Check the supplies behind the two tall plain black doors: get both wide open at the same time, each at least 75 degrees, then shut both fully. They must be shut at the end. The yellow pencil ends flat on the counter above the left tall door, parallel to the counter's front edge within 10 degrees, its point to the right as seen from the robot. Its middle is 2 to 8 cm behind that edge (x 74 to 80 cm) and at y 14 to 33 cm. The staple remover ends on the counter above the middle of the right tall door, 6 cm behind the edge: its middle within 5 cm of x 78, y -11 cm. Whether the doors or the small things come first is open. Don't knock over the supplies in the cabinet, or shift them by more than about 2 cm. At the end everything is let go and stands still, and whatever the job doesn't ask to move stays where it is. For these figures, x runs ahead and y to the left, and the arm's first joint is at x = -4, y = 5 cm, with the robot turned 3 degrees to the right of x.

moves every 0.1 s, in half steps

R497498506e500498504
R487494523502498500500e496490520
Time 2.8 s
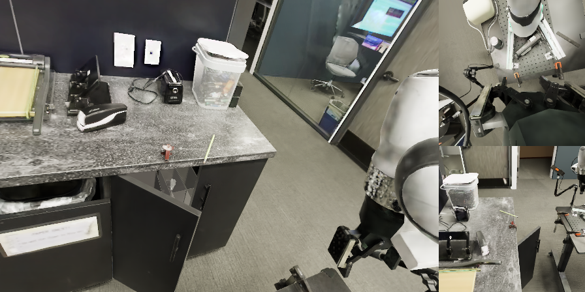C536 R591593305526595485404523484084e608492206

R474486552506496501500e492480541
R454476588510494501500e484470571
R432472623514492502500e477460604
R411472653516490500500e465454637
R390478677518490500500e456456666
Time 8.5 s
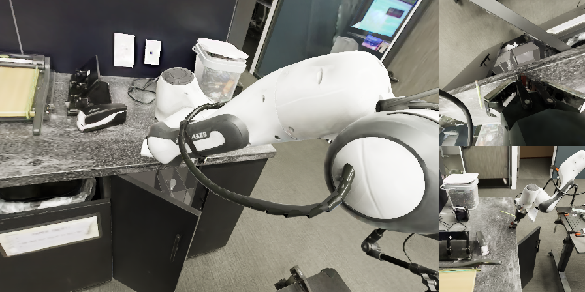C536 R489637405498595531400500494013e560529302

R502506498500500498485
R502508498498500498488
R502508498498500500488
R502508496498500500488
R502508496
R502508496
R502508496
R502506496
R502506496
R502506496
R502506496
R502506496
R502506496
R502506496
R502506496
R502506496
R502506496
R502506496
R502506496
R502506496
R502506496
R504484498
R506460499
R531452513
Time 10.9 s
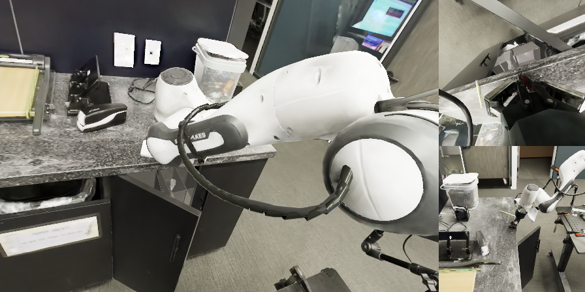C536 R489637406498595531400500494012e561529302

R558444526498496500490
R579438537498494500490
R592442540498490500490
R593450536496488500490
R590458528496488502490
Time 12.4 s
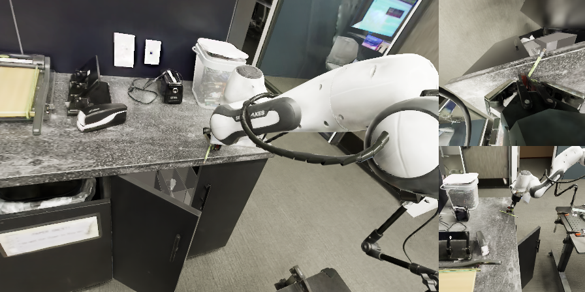C536 R532634429498595530401502487012e579527310

R559464527500486504490
R565464533502486504490
R551466528502488504490
R553468534502488504490
R548472537501488506490
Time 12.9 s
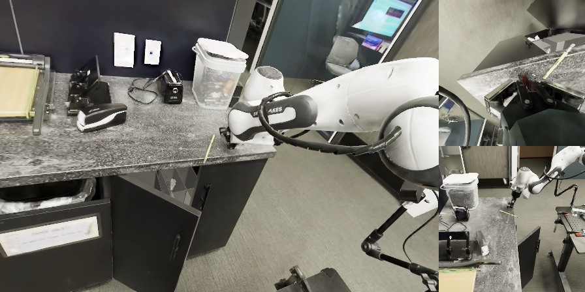C536 R545633434497596529402502483012e586527312

R546474539501488506490
R542476537501488506490
R527476529502488504490
R512484521502490504490
R498492514502492504490
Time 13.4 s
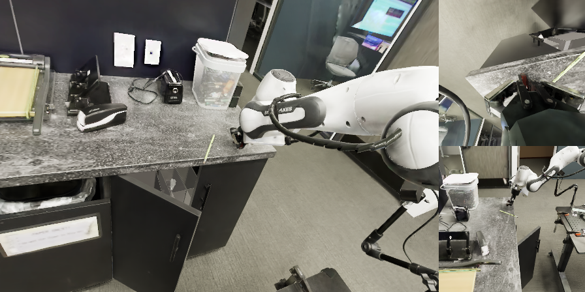C536 R554634438496595530402502480012e590530314

R493496511502492504490
R493494511502492504490
R495490513504492504490
R494482515504492504490
R495488512504494504490
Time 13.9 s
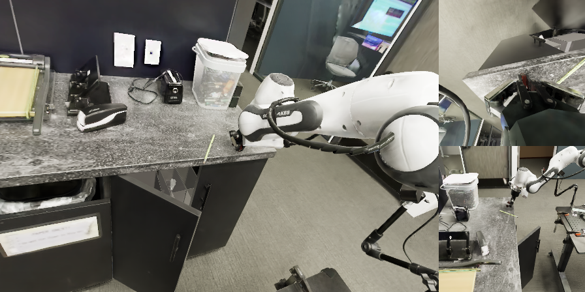C536 R554637439496596529402502480012e590532315

R495494510502494504490
R495498508502494504490
R495498508502494504490
R495498506502494504490
R495498506502494504522
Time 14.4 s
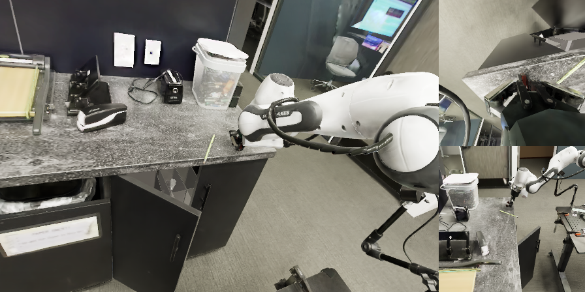C536 R554637439495595530402502480012e590533315

R496498504502494504522
R496498504502494504521
R500500500500500500514
R500500500500500500506
hold
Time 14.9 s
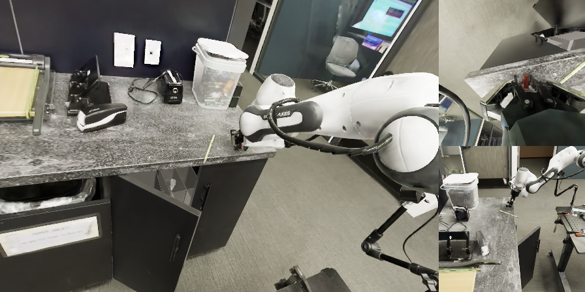C536 R555638440496595530402502480033e590532315

hold
R498476500
R498452500
R475418493498508502507
R453386487494516503507
R426390478490524503520
R409406470487530505515
R405432470488532503512
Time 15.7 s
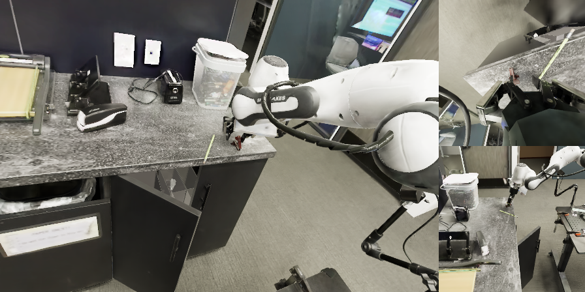C536 R544627438497597526400499492054e585531313

R414454473488532503518
R430464480490530501514
R443468490492526501512
R454470497494522501500
R462472500494518501500
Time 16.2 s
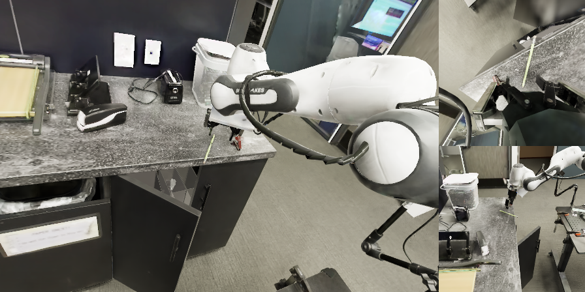C536 R531625433501598520400499508069e577533312

R474472503496514502500
R479476504498512502505
R483480504498510502505
R484482502498510502500
R484482502498508502500
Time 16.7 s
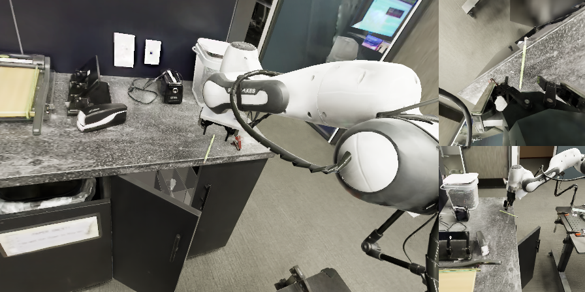C536 R527626432501598518401499514074e575537313

R484482502498508502500
R484480502498508502500
R490478503498506502500
R494474503
R498472504
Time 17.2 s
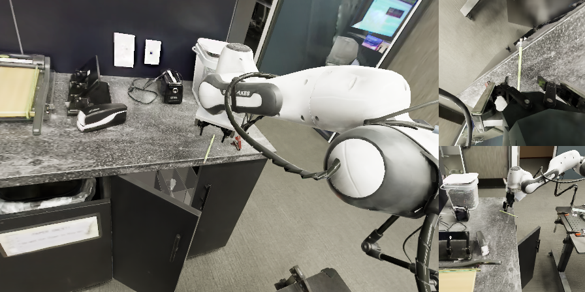C536 R525628432501598517401498517074e573540313

R500470502
R500470502
R500472500
R500480498
R502490496
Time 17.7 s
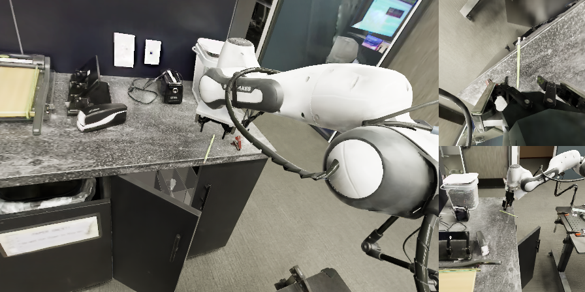C536 R524625433501598517402498518074e573540313

R502496496
R504498496
R502498496
R502496496
R502498496
R502498496
R500500496
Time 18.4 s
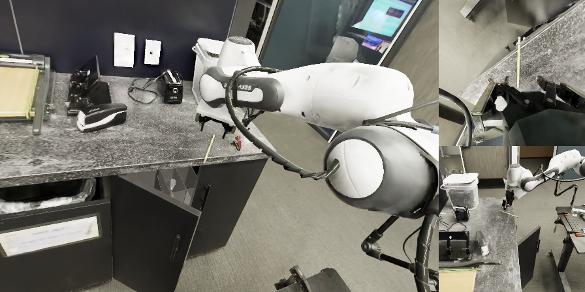C536 R525624433501598517402498518074e573540313

R500502496
R500502496
R500502496
hold
hold
hold
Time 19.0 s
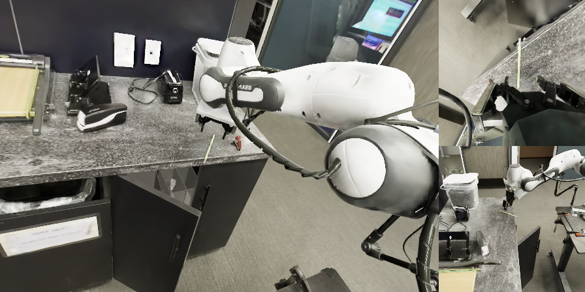C536 R525624433501599517402498518074e573540313

hold
hold
hold
hold
R502516502500500502460
R502532500498498504460
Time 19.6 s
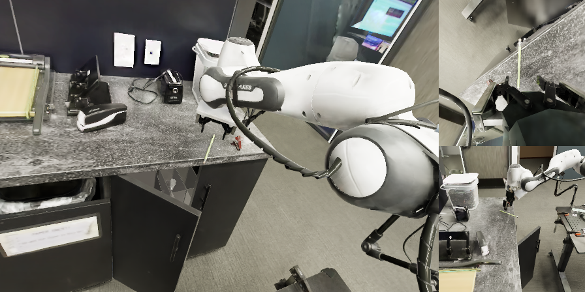C536 R525625432501599516402498518067e573539313

R504548500497498506460
R504556504497498508465
R501556510499496508474
R499550512499496508482
R495542513501494506491
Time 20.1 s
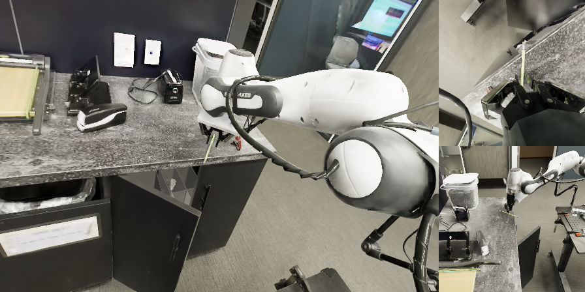C536 R526632431500599514402497519027e574541314

R493536513501494506500
R491532513501494506500
R491526513501496506500
R493526513501496506500
R492526515504496504500
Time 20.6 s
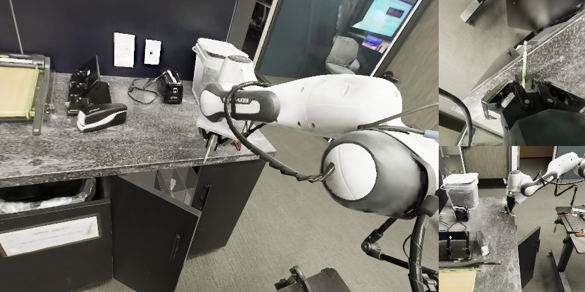C536 R526636430500599513402497519027e574543315

R492526515504496504500
R492522515504496504500
R493518513502496504500
R495514513502496504500
R495514513502496504500
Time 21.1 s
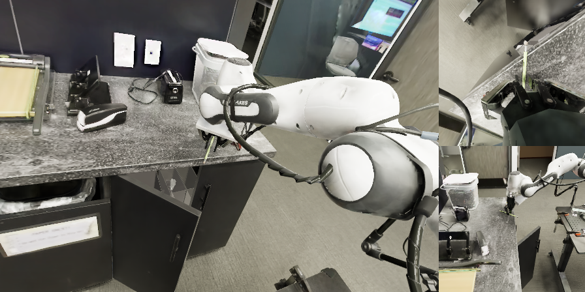C536 R526638431499599513402497519027e574544315

R495514513502496504472
R495514513502496504472
R495514513502496504474
R493514511502496504484
R491508507502496504492e502512504
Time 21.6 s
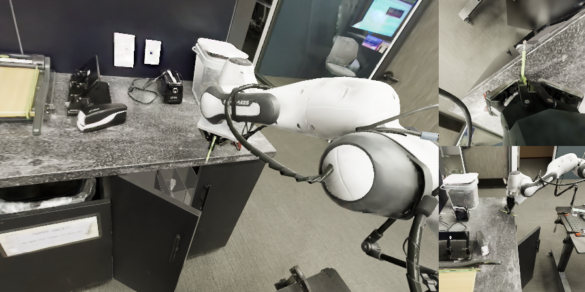C536 R527638431499599514402496518006e574544315

R491508505502498504493
R494508503500498502493
R494508503
R494508503
R494508503
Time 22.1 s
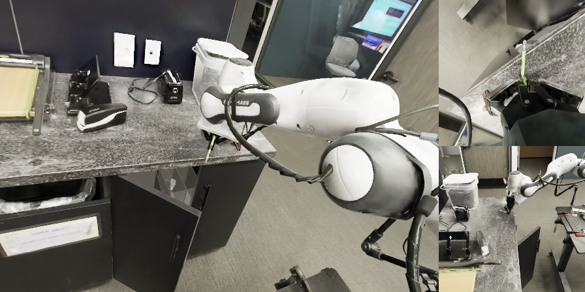C536 R526638432498599514402495517006e574544315

R494508501
R496508500
R496508500
R498508498
R498508498
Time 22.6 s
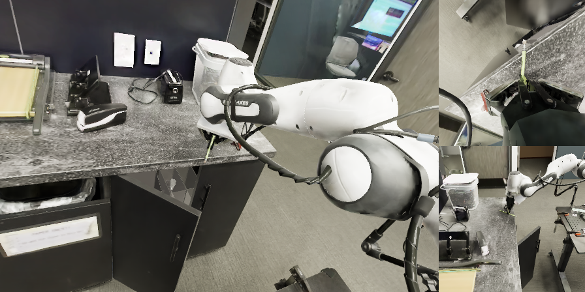C536 R526637432497599515402495517006e574545315

R500508496
R500508496
R500508496
R500508496
R500508496
R500508496
R500508496
R500508496
R500508496
R500488496
R500466496
R499422494500502500493
R497378494500504500493
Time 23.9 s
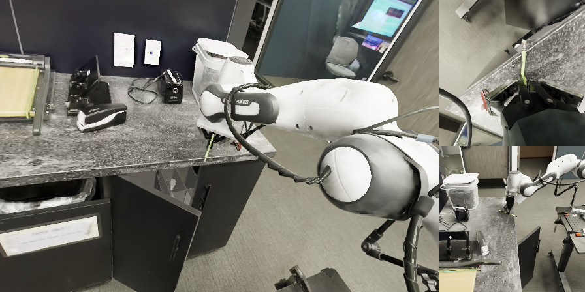C536 R525635433497599515402494517006e574545315

R476382481500520500493
R456400465500534502493
R437440453502548502493
R430472444502554500493
R434490443502556498493
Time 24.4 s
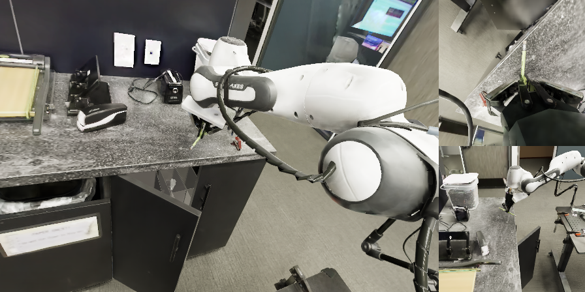C536 R515625429495599516406490533006e571540313

R441492447506558499493
R444486456508560501493
R446484458510560501493
R446482460510560503493
R444482460510560503493
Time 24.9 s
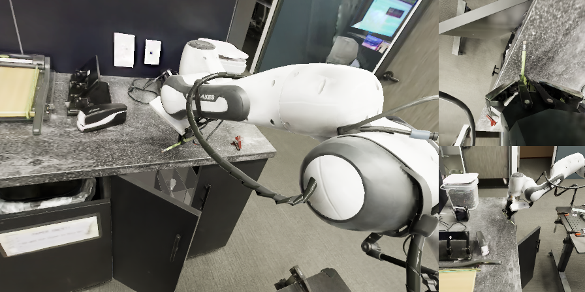C536 R498629419499598518424488564006e562541308

R442484460510560505493
R444484464512558505493
R462484478510544503493
R470488483510540503493
R475488489510536503493
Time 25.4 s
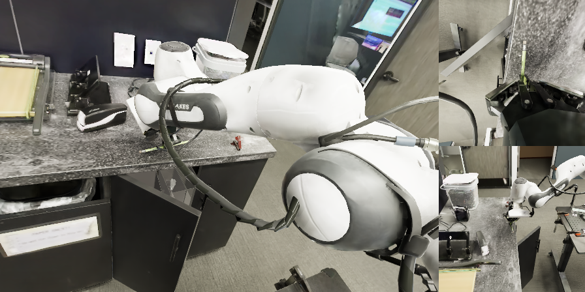C536 R487631412502598520444484581006e555541304

R477488493510534503493
R476486495510532503493
R484480502510524503493
R489484507508518503493
R495486510508514503493
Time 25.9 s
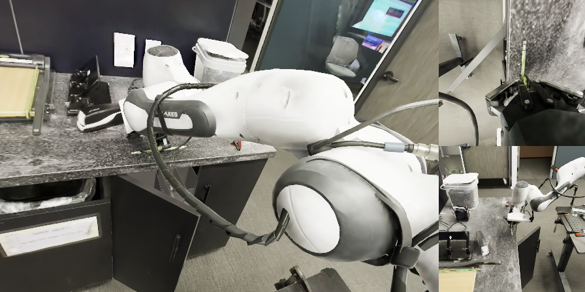C536 R483633409503598521453483587006e553542302

R499490512508514501493
R497492512508512501493
R495492510508512501493
R493492509508512501493
R495486512508510501493
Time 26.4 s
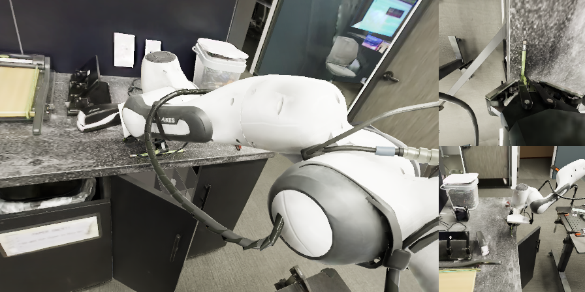C536 R483636409504598521456483588006e552544303

R497480512508510501493
R498476514508508501493
R500472514508508501493
R500472514508508501493
R501472512508508501493
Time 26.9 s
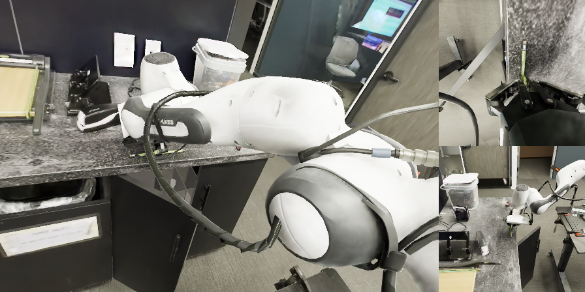C536 R482636410504597523458481588006e552545302

R501476508506506501493
R502482502
R502488498
R504492496
R505496494
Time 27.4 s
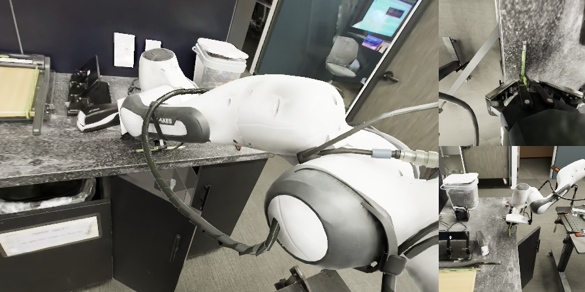C536 R482634411504597525460478589006e551544302

R505500494
R505502492
R505502492
R505502494
R502500496
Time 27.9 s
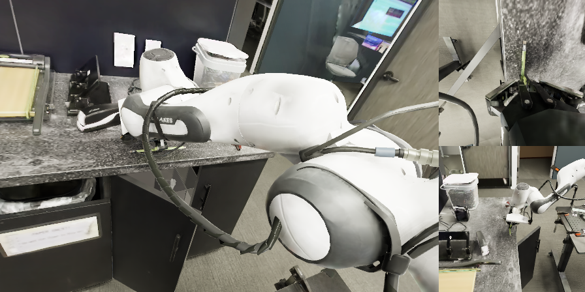C536 R482634411504597525460479589006e551544302

hold
hold
hold
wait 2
R498506500
R498512500
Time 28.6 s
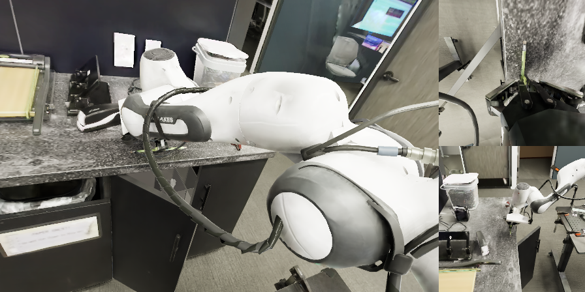C536 R483634410504597525460479589006e551543302

R498518500
R498516502
R496512504
R496508504500500502515
R495506506500500502515
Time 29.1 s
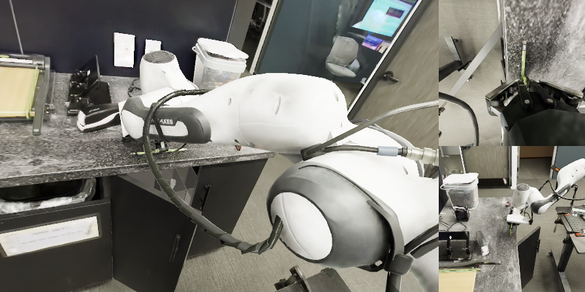C536 R483635410505597524460480589006e551543302

R495506506500500502515
R495506506500500502507
R495506506
R495506506
R495506506
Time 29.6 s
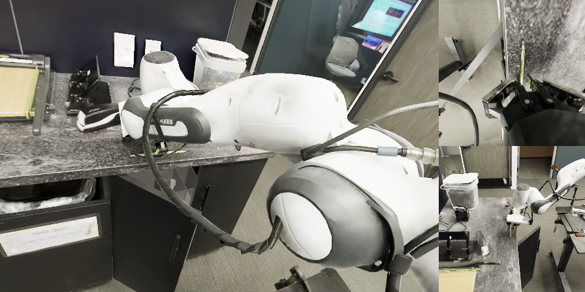C536 R483635409504597524460480589022e551543302

R495504508
R495502508
R497500506
R498500504
hold
